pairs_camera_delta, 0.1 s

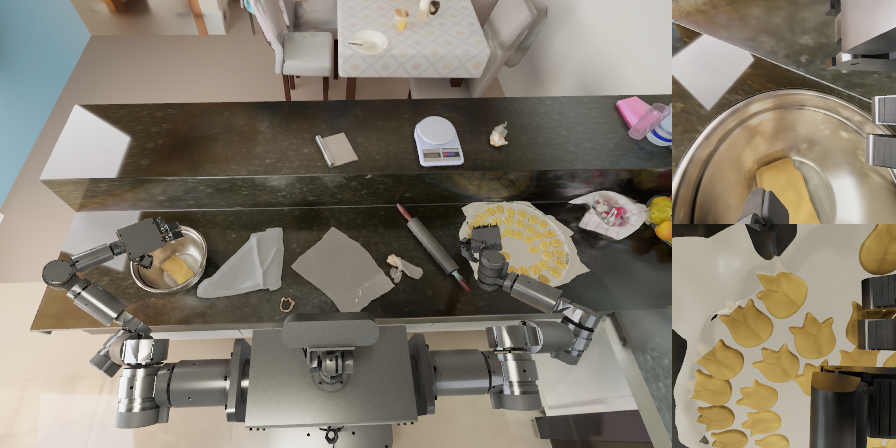R 556 109 1368, 19 68 71, -69 61 -40, 60, tips -59 -58 142, -76 -128 142, -50 -143 139, -6 -90 63. L -590 72 1179, -37 37 86, 45 -73 51, 75, tips -58 71 137, -72 152 129, -52 182 130, -11 105 32. Camera 1257, 2 -51 -86

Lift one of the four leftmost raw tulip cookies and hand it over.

R: position x=-4 y=-1 z=-1 rotation rx=+0.0 ry=-0.8 rz=+0.5 grip=+2 thumb thumb_x=+0 thumb_y=+0 thumb_z=+0 index index_x=+0 index_y=+0 index_z=+0 middle middle_x=+0 middle_y=+0 middle_z=+0 | L: position x=+0 y=+2 z=+2 rotation rx=-0.3 ry=+0.0 rz=+0.2 grip=+1 thumb thumb_x=+0 thumb_y=+0 thumb_z=+0 index index_x=+0 index_y=+0 index_z=+0 middle middle_x=+0 middle_y=-1 middle_z=+0 ring ring_x=+0 ring_y=+0 ring_z=+0
